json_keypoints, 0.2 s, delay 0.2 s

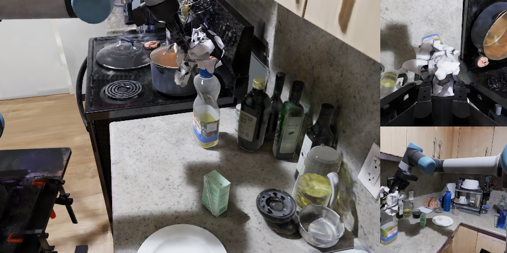R 639 183 362, 43 19 -88, -5 98 19, 29. Camera 578 -691 719, 7 80 -60, 100 -9 0
{"arm": {"points": [587.5, 160.6, 467.8, 639.9, 159.6, 357.1, 637.6, 207.3, 366.3]}}

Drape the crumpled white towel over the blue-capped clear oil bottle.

{"arm": {"points": [569.2, 156.2, 482.8, 616.6, 169.6, 373.0, 614.5, 189.2, 376.3]}}
